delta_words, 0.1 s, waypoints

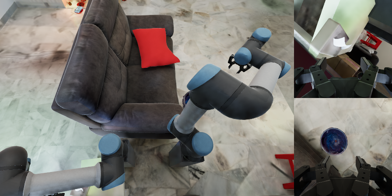R 588 742 634, 9 99 9, 71 0 -71, 50. L -583 1177 -94, 88 48 -1, 42 -75 51, 67. Camera 1612, 0 87 48, 100 0 0

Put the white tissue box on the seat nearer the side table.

R down 1 tipaway 0 open 1 L left 16 down 9 away 2 tipaway 5 cw 4 tipright 6 open 3
